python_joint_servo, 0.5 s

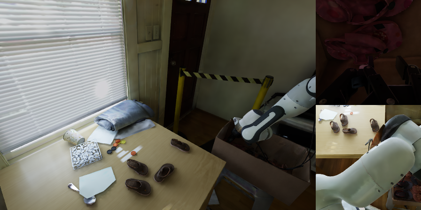R joints -36 70 14 -98 -23 182 -24, 617 -180 -58, 31 8 -95, -26 97 -1, 41. Camera 176 702 754, 73 -45 -52, -51 -86 3
arm.servo_j([-0.627, 1.224, 0.242, -1.718, -0.401, 3.178, -0.418])
arm.gripper.move(0.041)

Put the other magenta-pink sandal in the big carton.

arm.servo_j([-0.716, 0.852, 0.329, -2.021, -0.384, 3.091, -0.391])
arm.gripper.move(0.088)
